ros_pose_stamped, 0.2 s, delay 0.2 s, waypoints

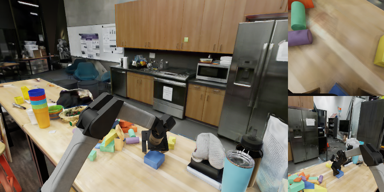R 477 -135 22, 54 33 -77, 51 -86 -1, 74. Camera -136 -382 556, 85 42 -33, 45 -89 1
pose: {position: {x: 0.4772, y: -0.1347, z: 0.0225}, orientation: {x: -0.908, y: -0.250, z: -0.322, w: 0.095}}
gripper: {position: 0.0740}

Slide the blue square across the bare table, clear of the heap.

pose: {position: {x: 0.4489, y: -0.1418, z: 0.0287}, orientation: {x: -0.889, y: -0.318, z: -0.311, w: 0.112}}
